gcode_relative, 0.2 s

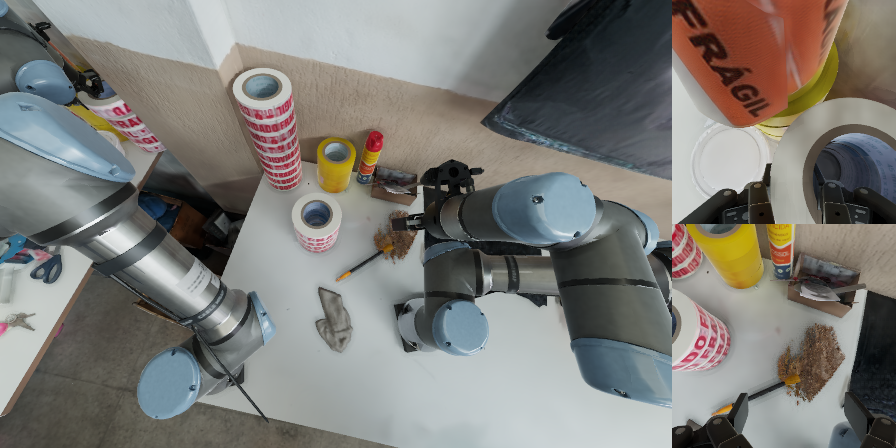R 249 -247 270, 34 0 -94, 0 -100 0, 87. L 777 623 226, 34 25 -91, 58 -82 0, 38. Camera 77 7 751, 37 -12 -92, -15 -99 7

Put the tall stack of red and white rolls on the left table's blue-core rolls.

T1 G91 G1 X0.0 Y0.0 Z0.0 A0.0 B0.0 C0.0 S87.3
T2 G91 G1 X0.1 Y0.3 Z0.9 A0.0 B0.0 C0.0 S54.0
